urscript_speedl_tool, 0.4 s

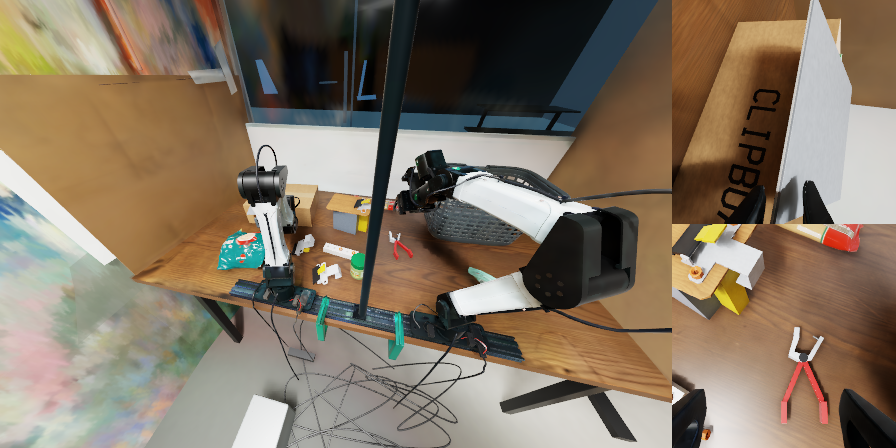R 245 378 560, -10 74 67, 99 1 14, 70. L -291 515 713, -62 31 72, -17 -95 26, 21. Camera 621, 0 63 78, 100 0 0

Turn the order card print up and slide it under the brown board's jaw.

speedl(in_tool([0.000, 0.000, 0.000, 0.00, 0.00, 0.00]), a=5) # right
rq_move(94) # right
speedl(in_tool([-0.001, 0.067, -0.009, -0.04, -0.01, -0.01]), a=5) # left
rq_move(255) # left
